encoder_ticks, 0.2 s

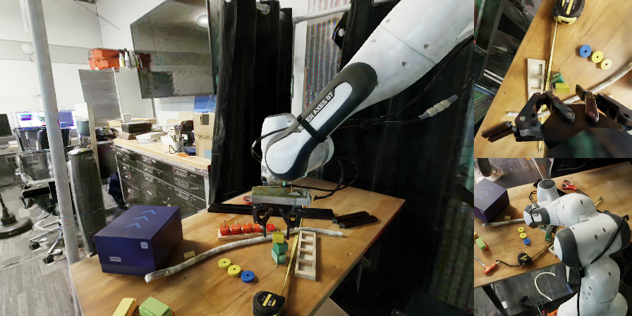R joints -5 7 5 -133 -2 140 57, 521 3 84, 0 1 -100, 83 56 1, 57. Camera 150 486 471, 71 -66 -25, -68 -73 -4
1991,2124,2108,533,2031,3645,2700,57

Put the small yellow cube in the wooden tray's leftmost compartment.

1991,2116,2106,524,2021,3647,2703,58
